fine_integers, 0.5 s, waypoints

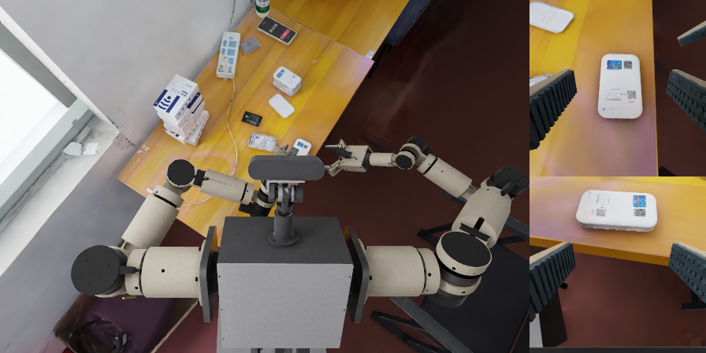R 421 -183 44, 29 68 -67, 92 -39 0, 75. L 426 -80 88, 63 -33 -70, -46 -89 1, 74. Camera -20 50 1215, 30 -1 -95, 0 -100 1
42104,-18303,4407,-21036,-13905,-9297,7521,42585,-8024,8808,26622,-6373,11051,7442

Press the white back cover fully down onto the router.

done
